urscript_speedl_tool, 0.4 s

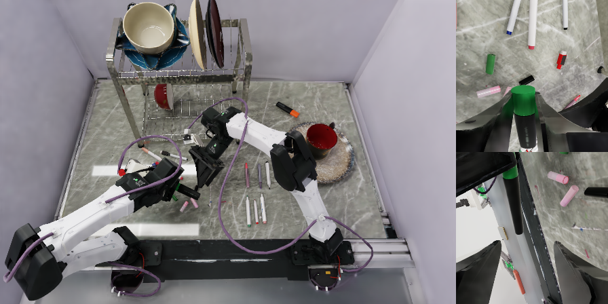R -63 844 379, -61 54 -58, 28 83 47, 65. L -162 852 370, -8 82 57, 42 -49 76, 25. Camera 956, 2 87 50, 100 -2 0

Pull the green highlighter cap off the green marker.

speedl(in_tool([0.001, -0.001, 0.000, -0.01, -0.01, 0.01]), a=5) # right
rq_move(66) # right
speedl(in_tool([-0.001, 0.000, 0.001, 0.00, 0.00, 0.01]), a=5) # left
rq_move(255) # left
